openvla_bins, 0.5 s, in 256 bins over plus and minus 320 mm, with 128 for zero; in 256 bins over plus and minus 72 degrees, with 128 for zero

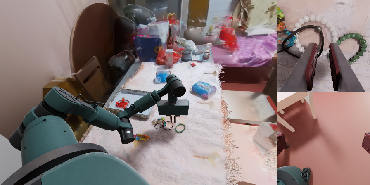R 510 586 153, 61 27 75, 62 43 -66, 86. L 197 160 756, 17 77 61, 97 -2 -25, 12. Base. Head 52 42. Camera 668, -16 -77 -62

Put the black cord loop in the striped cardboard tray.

128 128 128 128 128 128 255 128 132 132 128 125 125 37 128 128 128 128 128
